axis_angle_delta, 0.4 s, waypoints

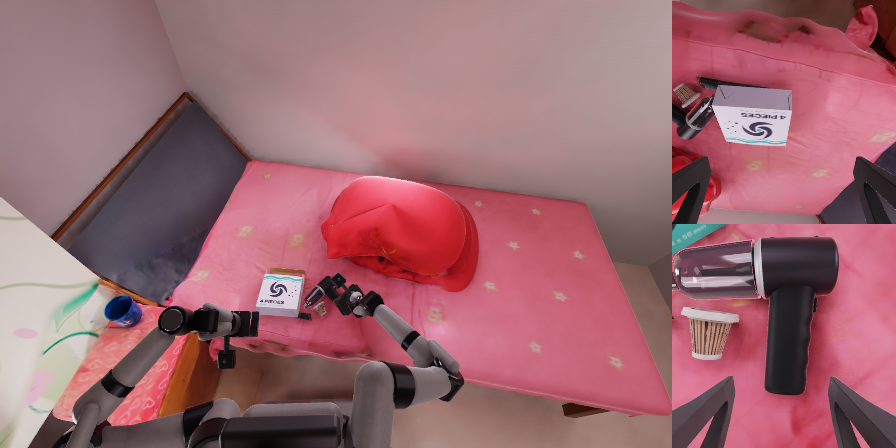R 469 -131 88, 42 36 -83, 67 -74 2, 59. L 294 186 304, 29 -2 -96, 1 100 -1, 89. Camera -41 -69 1214, 62 -3 -79, -3 -100 2

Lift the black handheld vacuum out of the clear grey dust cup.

right position: 3.8 2.5 -6.3; rotation: 0.46 -0.26 -0.85 2.6; gripper: 6.0
